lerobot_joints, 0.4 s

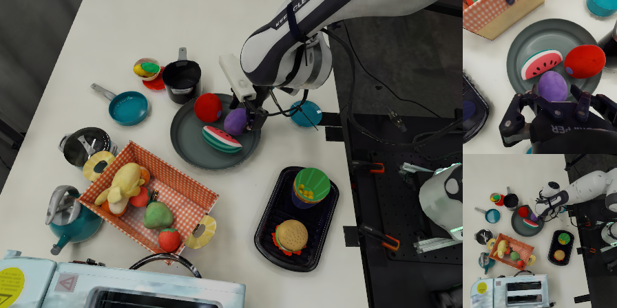R joints -35 23 14 -130 51 162 85, 537 -194 42, 35 21 -91, 42 -90 -4, 86. Camera 527 268 731, 3 -46 -89, -100 -6 0
{"j1.pos": -35.0, "j2.pos": 23.1, "j3.pos": 13.6, "j4.pos": -130.4, "j5.pos": 51.3, "j6.pos": 161.9, "j7.pos": 84.7, "grip.pos": 97}

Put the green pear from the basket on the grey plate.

{"j1.pos": -35.6, "j2.pos": 14.7, "j3.pos": 12.4, "j4.pos": -131.9, "j5.pos": 40.9, "j6.pos": 151.9, "j7.pos": 81.6, "grip.pos": 97}
